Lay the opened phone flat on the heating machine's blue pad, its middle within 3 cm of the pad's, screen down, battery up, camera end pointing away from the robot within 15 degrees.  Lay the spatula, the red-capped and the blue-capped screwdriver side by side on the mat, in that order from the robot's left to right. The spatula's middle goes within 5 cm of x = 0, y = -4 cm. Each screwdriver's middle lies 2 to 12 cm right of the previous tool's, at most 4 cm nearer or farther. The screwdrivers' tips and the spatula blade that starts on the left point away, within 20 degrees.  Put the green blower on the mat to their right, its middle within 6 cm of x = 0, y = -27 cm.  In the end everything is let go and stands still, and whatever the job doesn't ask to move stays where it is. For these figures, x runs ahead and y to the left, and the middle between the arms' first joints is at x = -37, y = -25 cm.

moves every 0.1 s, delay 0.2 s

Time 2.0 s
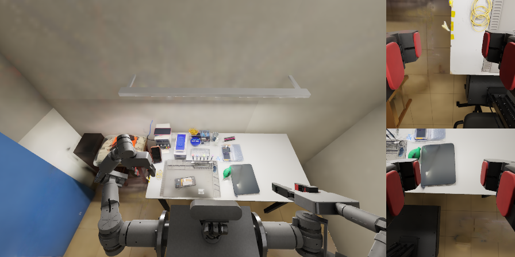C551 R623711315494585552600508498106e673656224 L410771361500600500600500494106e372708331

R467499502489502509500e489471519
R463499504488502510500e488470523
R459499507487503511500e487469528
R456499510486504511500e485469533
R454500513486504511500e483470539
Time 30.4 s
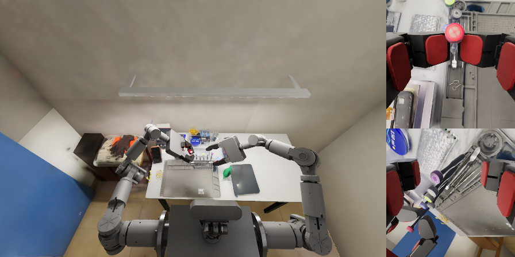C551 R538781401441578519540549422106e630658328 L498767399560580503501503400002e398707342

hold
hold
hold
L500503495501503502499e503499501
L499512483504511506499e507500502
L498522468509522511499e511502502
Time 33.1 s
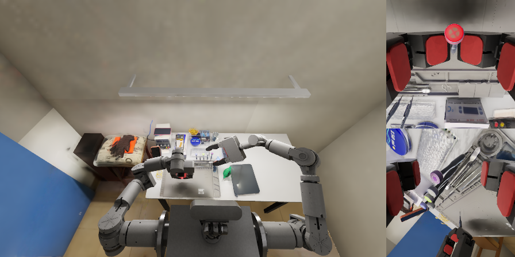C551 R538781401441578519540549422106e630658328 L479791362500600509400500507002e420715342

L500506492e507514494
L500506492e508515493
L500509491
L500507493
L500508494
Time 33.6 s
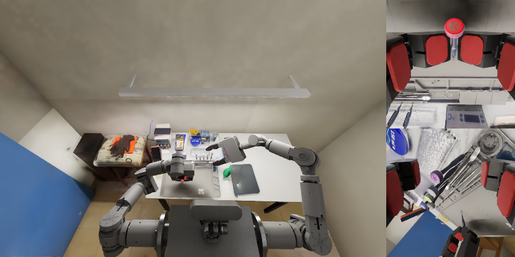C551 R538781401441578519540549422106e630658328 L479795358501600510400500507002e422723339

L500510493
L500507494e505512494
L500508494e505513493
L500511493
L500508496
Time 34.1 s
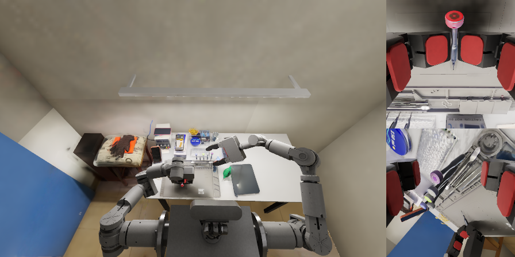C551 R538781401441578519540549422106e630658328 L479799355501600510400500507002e422727337

L500502498500500500514
L500498499500500500506
L500497500500500500510
L500497500500500500509e505502499
L500497500500500501509e506501499
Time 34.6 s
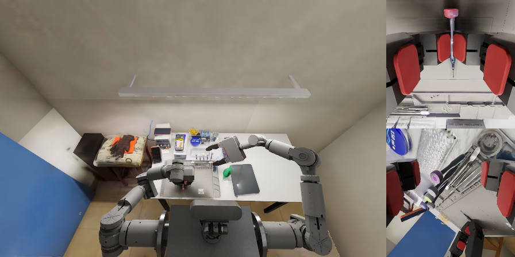C551 R538781401441578519540549422106e630658328 L479800354501599510400500507011e423729336

L500496500500500501511
L500496500500500500508
L500496500500500500506
L500492500500500500513
L500487500500500500520
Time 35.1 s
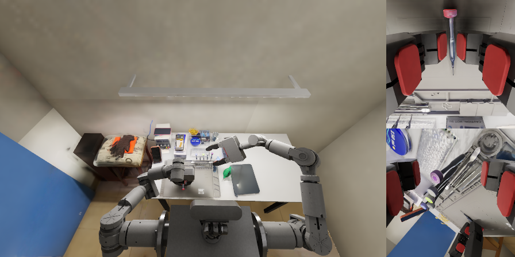C551 R538781401441578519540549422106e630658328 L479798353500600510400499507015e425727337

L500475500500500500540
L500464500500500500540e501469513
L500458500495494499538e500456516
L500457500490488499526
L501474500493492500510
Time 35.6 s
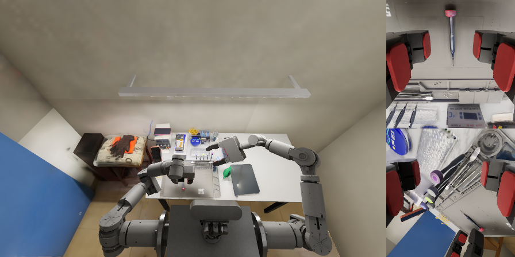C551 R538781401441578519540549422106e630658328 L479784353500600506400500504096e427719340

L501492499e499489503
Le495496502
hold
hold
hold
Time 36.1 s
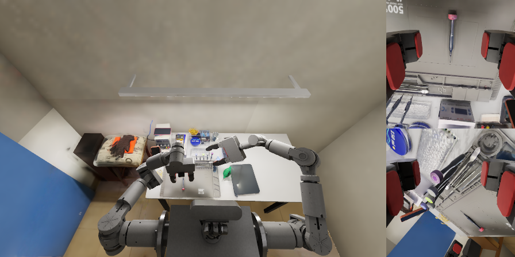C551 R538781401441578519540549422106e630658328 L479777353500600500400500497106e427710343

L503500502500497498500e497500500
L511498508498487494500e494501500
L521495517495475490500e492500501
L529491528492464486500e489499501
L532487539490457483500e486500501
L531483550487453481500e484500500
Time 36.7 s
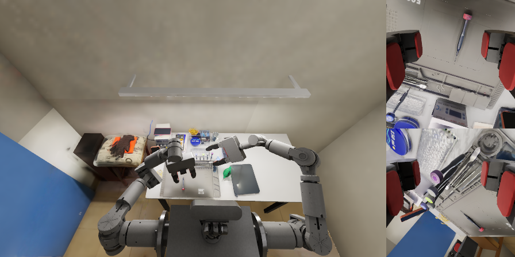C551 R538781401441578519540549422106e630658328 L487776359514599495407511464106e424710343

L526480558485451481500e484500500
L519478562485452481500e485500500
L511479562485457482500e485501499
L503482556486464484500e488500499
L499486543489473488500e491500499
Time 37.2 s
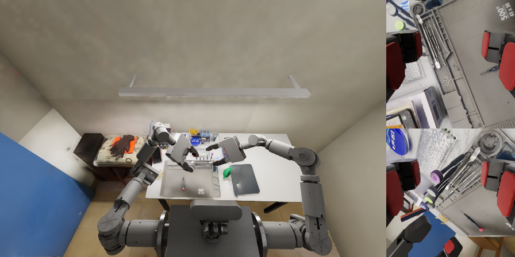C551 R538781401441578519540549422106e630658328 L500766388550586497473513405106e417710343

L499491526493484493500e495499500
L500496511497494497500e498499500
L500499503
hold
hold
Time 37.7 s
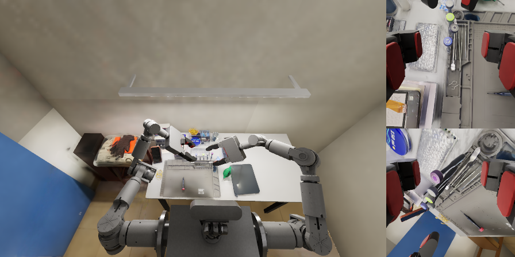C551 R538781401441578519540549422106e630658328 L499762400559580502501503400106e414712342

hold
L508521504e504511497
L521562508e511531492
L522573507e512535489
L511541501e506519493
L502510500
hold
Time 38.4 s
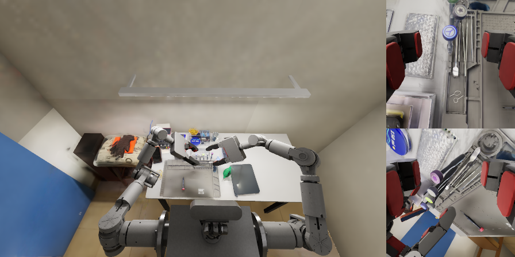C551 R538781401441578519540549422106e630658328 L506784402559580502500502400106e417719340

hold
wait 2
L500499500500500500460
L500500501500500500460
L500500500500500500460
L500500500500500500460
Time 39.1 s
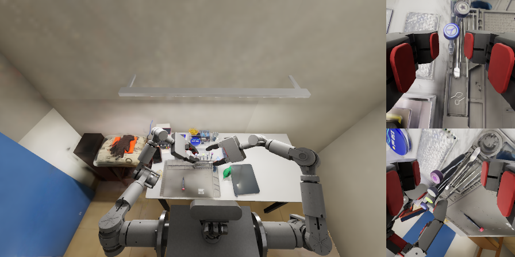C551 R538781401441578519540549422106e630658328 L506784402560580502500503400044e417720340

L500500500500500500489
L500500500500500500477
hold
hold
hold
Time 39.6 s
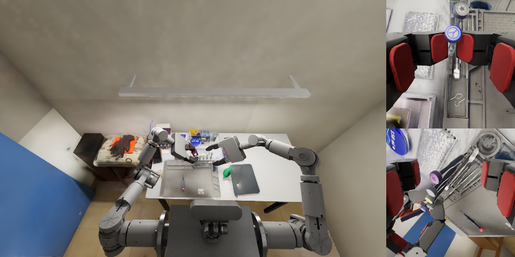C551 R538781401441578519540549422106e630658328 L506784402560580502500502400002e417720340

hold
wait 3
L502499500
L503499500
L504498501
L505497501
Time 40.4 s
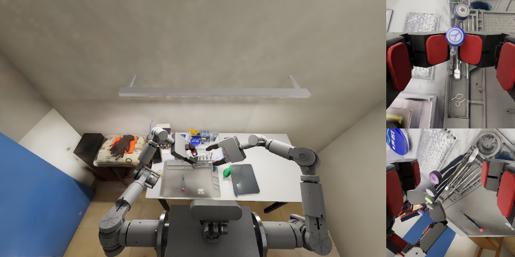C551 R538781401441578519540549422106e630658328 L506784402560580502500503400002e417720340

L504494501
L503493500
L500485499e492491503
L496478499e490488505
L494462494
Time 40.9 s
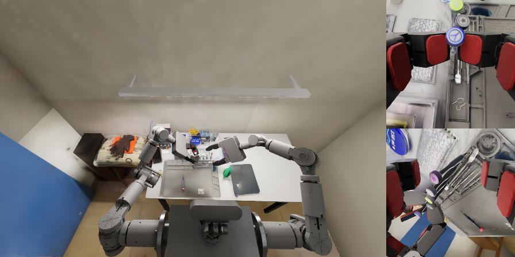C551 R538781401441578519540549422106e630658328 L508780402560580502500502400002e418717341

L495450489
L497468493
L499491498
hold
hold
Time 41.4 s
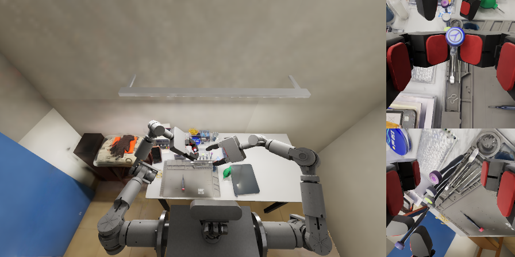C551 R538781401441578519540549422106e630658328 L507764400561580502500503400002e416710343

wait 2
L500502497501502501498e501501500
L501507489504508504498e503501500
L501513479508516508498e507501500
L501519470511523512498e511500500
L499523464513529514498e514500500
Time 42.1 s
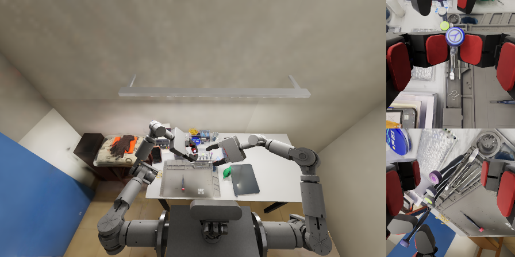C551 R538781401441578519540549422106e630658328 L506767396555583501489509401002e417711343

L496525460515535516498e516501500
L493525459515539517498e518500499
L490524460515541517498e519500499
L487521464514541517498e519501498
L486517468512540516498e520500498
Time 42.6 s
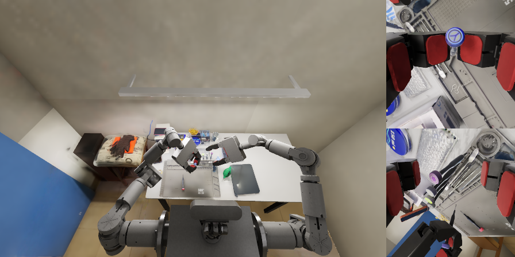C551 R538781401441578519540549422106e630658328 L503780375528596498428520434002e425710342

L485512474511538515498e519499497
L486509479509534514498e516499497
L488507484507529512498e514499497
L491504489505522509498e510500498
L495502494503512505498e506500499
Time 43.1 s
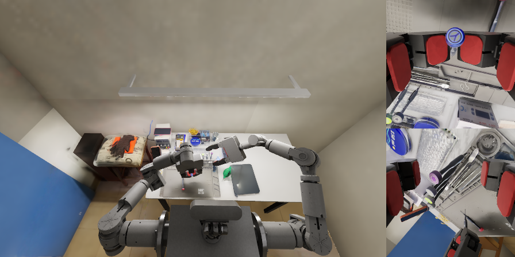C551 R538781401441578519540549422106e630658328 L496786363504600507400504496002e434710341

L498500498501504502498e502500499
hold
hold
hold
hold
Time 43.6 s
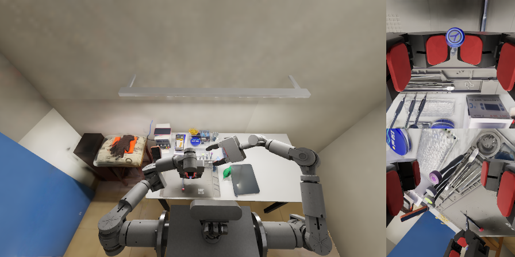C551 R538781401441578519540549422106e630658328 L494786361500600509400499507002e436711340

L500506500
L501511500
L501512499
L500511500e501515495
L499510495e502517494
L500510490
L500506492
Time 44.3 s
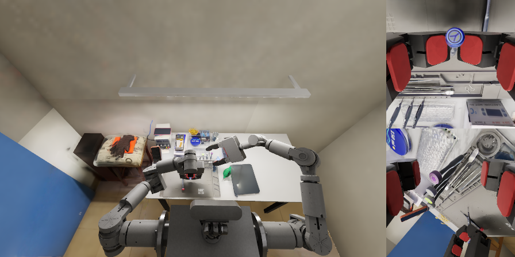C551 R538781401441578519540549422106e630658328 L494792361500600510400499507002e436715339

L500507493
L500509491
L500507493
L500508494
L500510492e501515494
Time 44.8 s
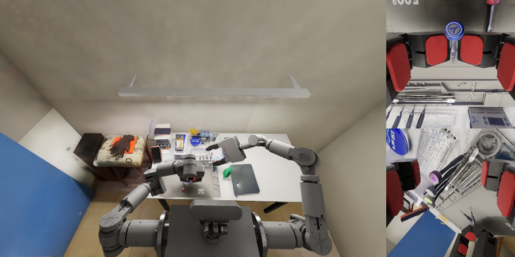C551 R538781401441578519540549422106e630658328 L495795357500600510400500507002e436720337

L500508494e502513494
L500508494
L500511494
L499508496
L500501498500500500514
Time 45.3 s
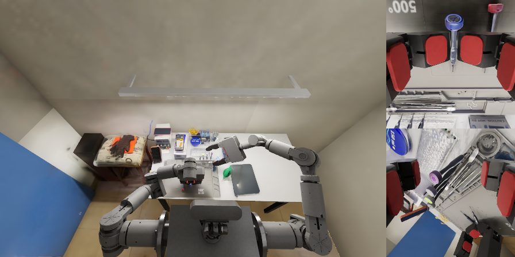C551 R538781401441578519540549422106e630658328 L495800354500600510400499507002e436724336

L500497499500500500506
L500497500500500500510e503503497
L500498500500500500509e503504497
L500498500500500500510
L500498500500500500514
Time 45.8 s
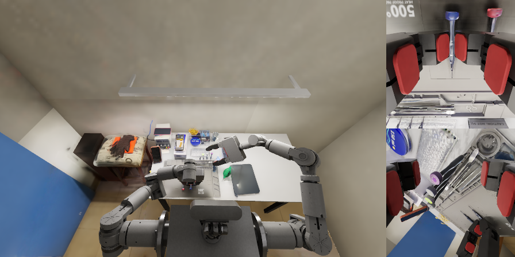C551 R538781401441578519540549422106e630658328 L494800353500600510400499507005e437725335

L500497500500500500507
L500496500500500500508
L500492500500500500511
L500488500500500500513
L500475500500500500540
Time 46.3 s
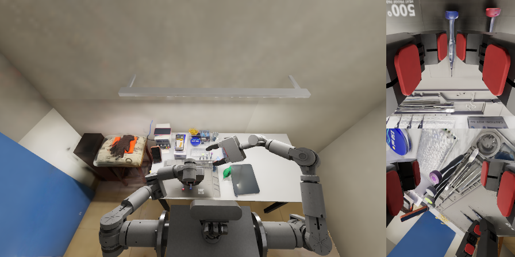C551 R538781401441578519540549422106e630658328 L494798353500600510400499507039e437723335

L500464500500500500540
L487458500495494499539e492464515
L473457500490488499528e478459519
L480474501493492500512
L495492499
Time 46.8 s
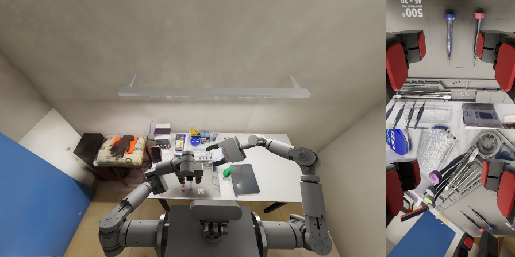C551 R538781401441578519540549422106e630658328 L489780353500600502400500499106e438714339

hold
hold
hold
L501501501500498500500e499501500
L503502502499493499500e498501500
L507504504498487497500e495501501
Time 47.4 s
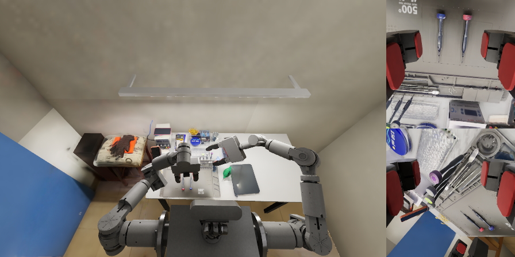C551 R538781401441578519540549422106e630658328 L487778353500600500400500496106e434709341

L510506507497481496500e493500502
L513508510495475496500e493499502
L515509513494470495500e492499502
L516509517494467494500e490499502
L516509521493464495500e490499502
